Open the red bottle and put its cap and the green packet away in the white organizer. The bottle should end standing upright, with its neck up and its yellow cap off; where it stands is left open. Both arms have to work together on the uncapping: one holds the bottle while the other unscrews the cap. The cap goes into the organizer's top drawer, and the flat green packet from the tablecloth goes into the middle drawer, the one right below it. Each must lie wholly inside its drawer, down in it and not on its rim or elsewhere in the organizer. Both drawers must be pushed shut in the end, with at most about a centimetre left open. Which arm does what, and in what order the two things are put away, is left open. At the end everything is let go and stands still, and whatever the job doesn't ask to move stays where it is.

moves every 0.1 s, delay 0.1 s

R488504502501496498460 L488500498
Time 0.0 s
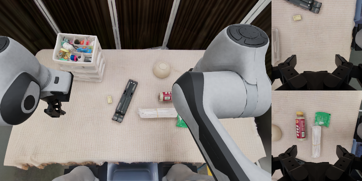C568 R556635294501600500505500400085e561551176 L434639290498600498500498400085e436551173

R475508505503493497460 L475501496
R454515508505486494460 L454501493
R437522510507481493466 L437502490
R426528512507479492476 L427502487
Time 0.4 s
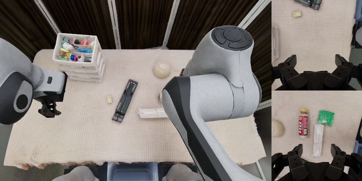C568 R546636296505600505517504401053e560551177 L424639289498600498502498400085e436551173

R421532513507478491486 L424502486
R420533514507477491495 L424502486
R421533516508477490500 L425502488
R422533518508477489500 L425502489
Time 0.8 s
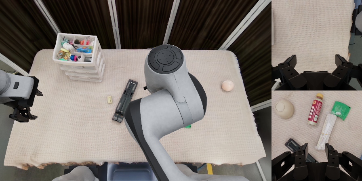C568 R525643299511598516538510408039e559549182 L404639285499600498502498400085e436551173

R421532520507477489500 L424503491
R419532522507477490500 L423504492
R417532523506477491500 L422505492
R417533525506477491500 L423505493
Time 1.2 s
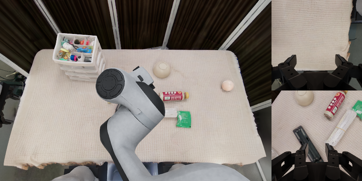C568 R502651303517594530561513422039e553545195 L382639281499600500502500400085e435550176

R417534526506477492500 L425505493498502501500
R416535528506477492500 L436504495498502501500
R415537528505478493500 L447504496497502501500
R414538529505478493500 L466504499497502502500
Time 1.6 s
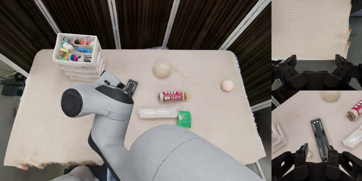C568 R479658309518588544581512442039e546545215 L362640278500600500502500400085e432547184

R415539530505479492500 L481503501498502502500
R415540530505479491500 L490503501498502502500
R414541530506479490500 L494502500
R416543533506480490500 L495502500
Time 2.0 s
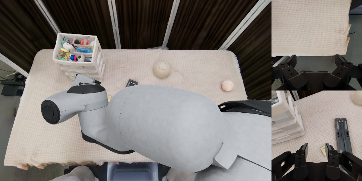C568 R455666316513583555594508466039e538552239 L356640278499600499502499400085e430546189

R418545536507480490500 L496501499
R426546541505485492500 L496501500
R434547545504489493500 L497501500
R448541543502494495500
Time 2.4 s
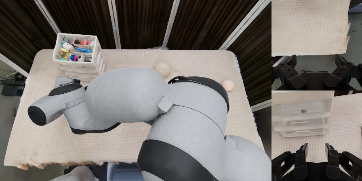C568 R431677325507578563599502486039e525567257 L355641278498600498501498400085e430546189

R459535539501497496500
R473524528501499497500
R483514518
R490507510
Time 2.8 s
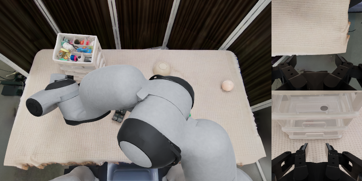C568 R423685333507578562599501488039e518578263 L355641278498600497500497400085e429546190

R494503506
R496502504502499498500
R497503503
R499504502
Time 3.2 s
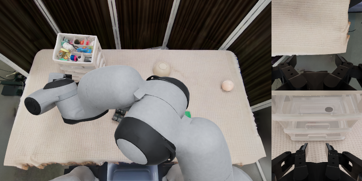C568 R421685334507577563599500489039e516581264 L355641278498600497501497400085e429546190

R500503502
hold
hold
hold
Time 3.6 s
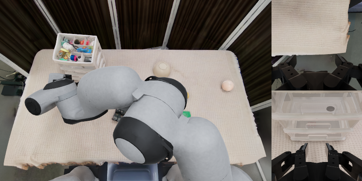C568 R421686335508577564599499489039e515581264 L355641278498600497501498400085e429546190

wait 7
R503504504
R506509509
R506509509
R504508507
R501506504
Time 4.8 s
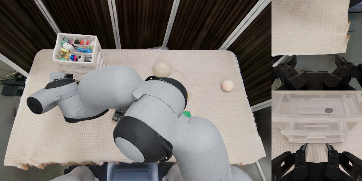C568 R423687337509576564599498488039e516582265 L355641278498600497501498400085e429546190

R499504502
R498503501
R498503501
R499502501
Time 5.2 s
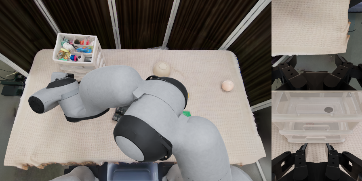C568 R422688337508577564599499489039e516582265 L355641278498600497501498400085e429546190

hold
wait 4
R501500507
R501500515
R502500521
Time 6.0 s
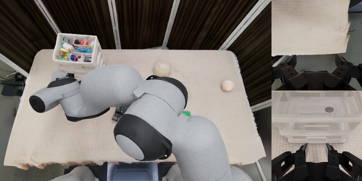C568 R422689338507577564599500489039e516583266 L355641278498600498501498400085e429546189

R502501523
R502501518
R500502512
R499501506
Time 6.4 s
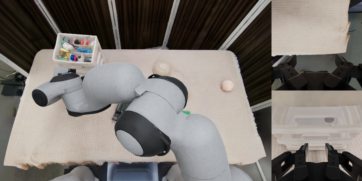C568 R423689345507577564599500488039e516585267 L355641278498600498501498400085e429546189

R498500502
hold
hold
hold
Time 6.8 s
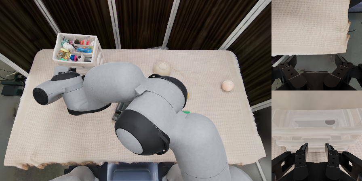C568 R423689345507577564599500488039e516585268 L355641278498600498501498400085e429546189

R499500500
R500500501
R500500502
R500500503
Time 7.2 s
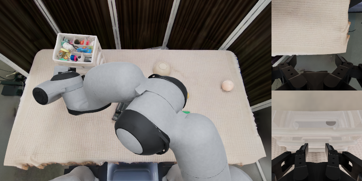C568 R423688346507577564599500489039e516585268 L355641278498600498501498400085e429546189

R501501504
R501501505
R501501505
R501501504
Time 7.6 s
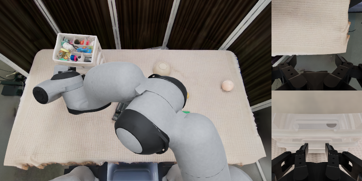C568 R423688347507577564599500489039e516586268 L355641278498600498501498400085e429546189

R501501502
R501501501499500500518
R501500501499500500518
R501500500499500500514
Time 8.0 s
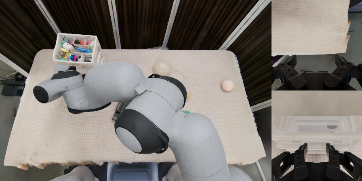C568 R423689347507577564599500489047e516586268 L355641278498600498501498400085e429546189

R501500500499500500505
hold
R500497500
R500497499
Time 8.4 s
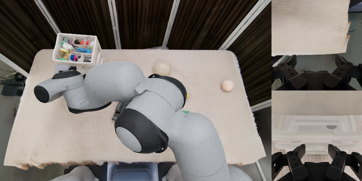C568 R423689348507577564599499490054e516586269 L355641278498600498501498400085e429546189

R500498499
R500498499
R500498499
R500498499
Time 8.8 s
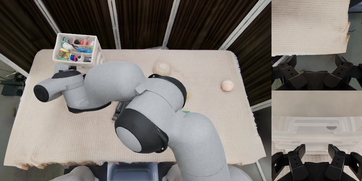C568 R423689348507577563599499489054e516586268 L355641278498600498501498400085e429546189

R500498493
R499498487
R497498474
R496498461
R495498450
R496498444
R498498442
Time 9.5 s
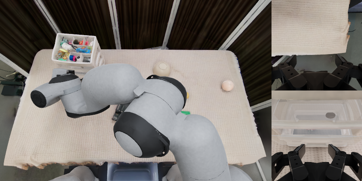C568 R421689340506578562600500490054e515584266 L355641278498600498501498400085e429546189

R500498443
R502498448
R503498454
R504497464
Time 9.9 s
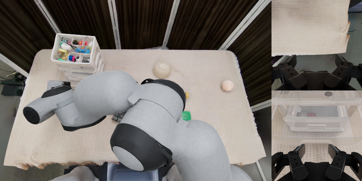C568 R419689323506578562600500490054e514579261 L355641278498600498501498400085e429546189

R505497471
R506497482
R507497489502501498500
R508497493502501498500
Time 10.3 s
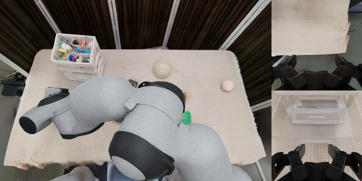C568 R418689317506578562600501490054e513577259 L355641278498600498501498400085e429546189

R508497495502501498500
R508497495502501498493
R508497495502501498493
R508497496502501498494
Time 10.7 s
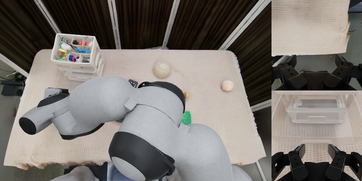C568 R418689317506578562600500490050e513577259 L355641278498600498501498400085e429546189

R506499497
R504500499
R503501501
R502502502
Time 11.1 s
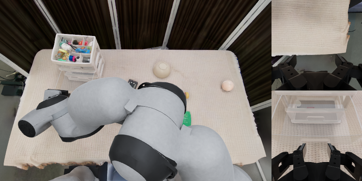C568 R419688315507577563599499490047e514576258 L355641278498600498501498400085e429546189

R501502502
R501502502
R501502501
R501502501
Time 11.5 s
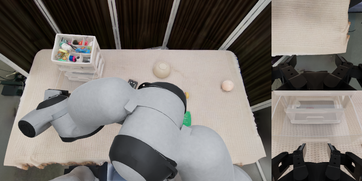C568 R420688315508577563599499489047e514576258 L355641278498600498501498400085e429546189

R500502501
R500502501
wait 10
R498500496
R498499492
R497497486
R497494481
R503483478500501501500
R511471478
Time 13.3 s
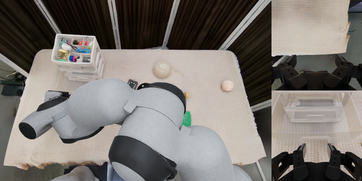C568 R420689313507577563599499489047e514575257 L355641278498600498501498400085e429546189

R535460482498506503500 L515501500500503501500
R557454485495510505500 L529502500500507502500
R576455491492515508500 L552504501499512504500
R587458495489519511500 L569504500499516506500
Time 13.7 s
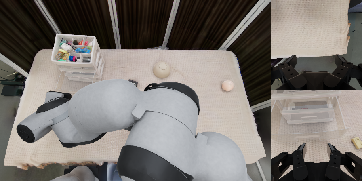C568 R427681310509579561599502483047e520568253 L360642279498600498497498400085e430546187

R593463498488522512500 L581505499499518508500
R593467499488523513500 L587505496499519509500
R591470499488523514500 L588505494500519509500
R589472499488523514500 L587506493500519509500
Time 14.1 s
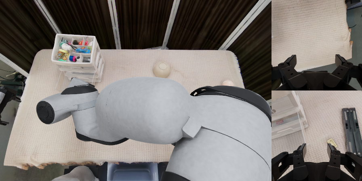C568 R453673313512587548591510459047e535554243 L384644281493600498476496403085e434550176

R588473501489523514524 L586506492500519508500
R586473504489522514524 L586507492501519507500
R585474507490522515520 L587507493501519506500
R583475509491522515511 L588508493501519505500
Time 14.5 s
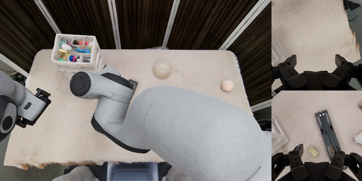C568 R483666317510595529572513432068e546546227 L414647281484599502452494412085e433556164

R581476510491522515500 L588509494501520504500
R579478511491522515500 L587510495501520503500
R578479511490522515500 L587511497501520502500
R578481511489522515500 L588513500501520502500
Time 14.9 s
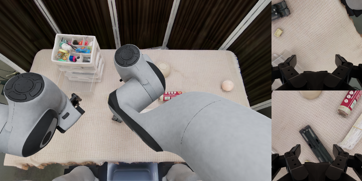C568 R507662321504598518552513416071e551544218 L437649280482598507435493424085e428558161

R576482512489522515500 L589515502501520501500
R574482514489522516500 L590517504500520501500
R572483517489521516500 L591518505499520500500
R570482520489521516500 L594518506498520500500
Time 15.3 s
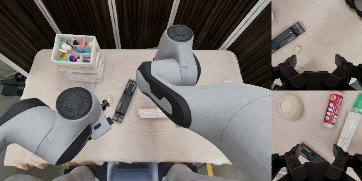C568 R534658325494600506526508404071e556543216 L463652280483597515419495442085e423555168

R567486523491516514500 L596520507497520500500
R563490526493512512500 L598522507496520499500
R549495525496506509500 L599524506495520499500
R537498523498503507500 L600526506495520498500
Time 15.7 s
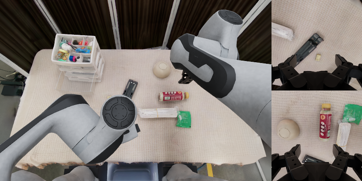C568 R561655329484599499504500400071e560544221 L492657280488597520406495465085e430547185

R516498518499500506500 L600529506494520498500
R501497514500498505500 L599531506494521498500
R493495511500497504500 L598533507494522498500
R490494509501497504500 L598536508494522498500
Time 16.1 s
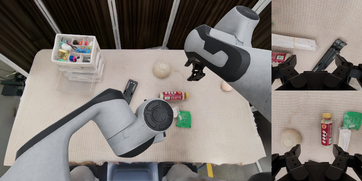C568 R567656332482598498502498400071e562544225 L518663280495598520401497486085e441544203

R490493508501497504500 L598540508494519499500
R490494508501497504500 L597543508494517499500
R492495507501498503500 L596550508494513498500
R495497505 L594557507495509498500
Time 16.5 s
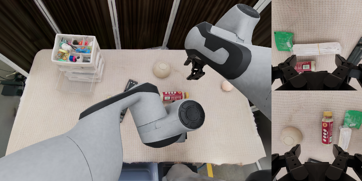C568 R566654333480598498504499400071e562545226 L543671281499598518400498506085e455548223

R497500502 L585565507495505498500
L577571507496501499500
L562566508497499499500
L550558509
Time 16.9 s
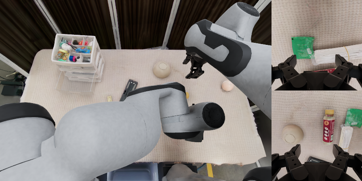C568 R565654334479598498505499400071e562545227 L563687281501599515401499512085e469558239

L535539509
L523523509
L515511509
L511506508
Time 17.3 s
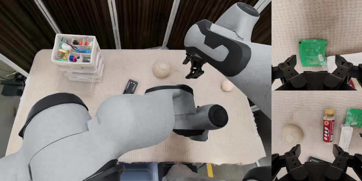C568 R565654334479598498505499400071e562545227 L569695281501599513401499512085e477566245

L508505506
L507507505
L506508503
L504507502
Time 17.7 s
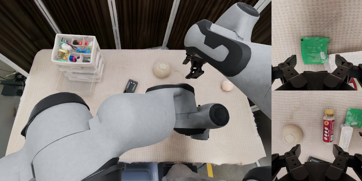C568 R565654334479598498505499400071e562545227 L571696283501599514401500511085e478567246

L503505501
L502502501
hold
L499498500
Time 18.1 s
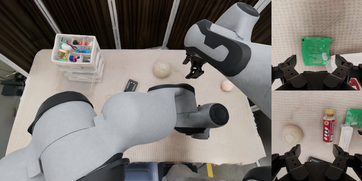C568 R565654334479598498505499400071e562545227 L572697283501599513401500510085e479568247

L499498500
L498498499
L498498499
L498498499
L498498500
L498498500
L498498500
L495509500
L493519500
L493526499
L495530498
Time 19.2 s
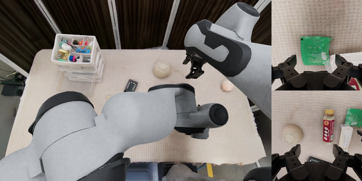C568 R565654334479598498505499400071e562545226 L570699284500599515401499510085e479569248

L499529497
L502527497
L506522497
L509518497
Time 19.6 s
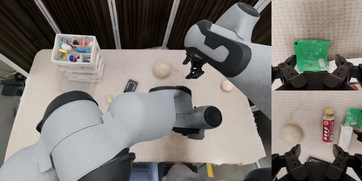C568 R565654334479598498505499400071e562545226 L569706283500599514401498510085e481571249

L510515499
L510514500
L508512501
L507510501
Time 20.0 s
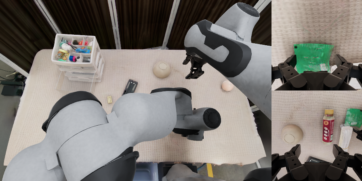C568 R565654334479598498505499400071e562545226 L570709283500599514401498510085e483573249

L507508501
L507507501
L507506501500499498460
L505506501500499499460
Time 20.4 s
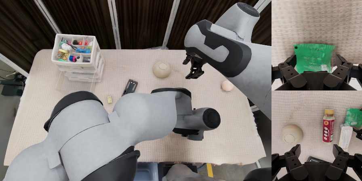C568 R565654334479598498504499400071e562545226 L571710283501599514401499510082e483574250

L503505500499499500460
L500507499499500500460
L497511497499500501460
L494514496498500502460
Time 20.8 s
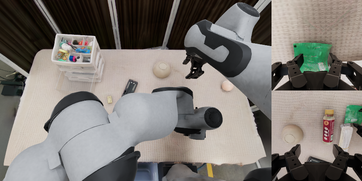C568 R565654334479598498504499400071e562545226 L573707284502599516400501510045e483573249

L495514495498500502460
L495514494498500502465
L495515493498500502474
L495515492497500502484
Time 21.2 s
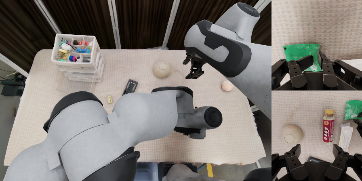C568 R565654334479598498504499400071e562545226 L573707285502599516400501510007e483573249

L496515492497500502493
L495516492497500502500
L495516492497500502500
L495516492497500502500
L494516492497500502496
L494516492497500502496
L495516492497500502496
L494516492497500502496
L495516492497500502496
L494516492497500502496
L500513492497500502496
L506511491497500502496
L512505490497500502496
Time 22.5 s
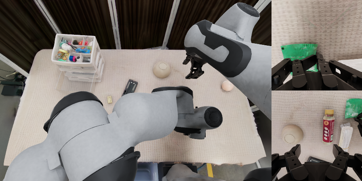C568 R565654334479598498504499400071e562545226 L573707285503599516400501510004e483574249

L517499490497499502496
L511485491497499503496
L503472493497499503496
L481457498497499503496
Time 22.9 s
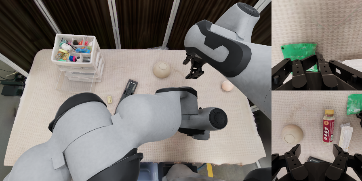C568 R565654334479598498504499400071e562545226 L577705284503599517401501510004e484574249

L460446503497499503496
L438444506497500503496
L420446507497501503496
L409455505497501504496
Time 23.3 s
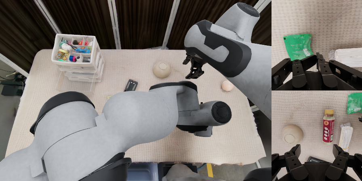C568 R565654334479598498504499400071e562545226 L573693287504599516400502508004e477567247

L405462502497502503496
R499511495 L405469500497502503496
R499523490 L407473499498502501496
R497536483500499500500 L408477500
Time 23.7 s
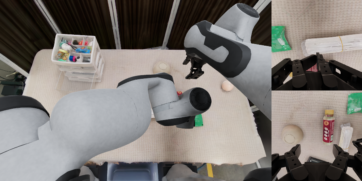C568 R565655333479598498504499400071e562545226 L550683293501599515400500507004e463555240

R496544480 L409479500
R494548478 L409480501
R492549479501497502500 L410481502
R491549479501497502500 L410483503
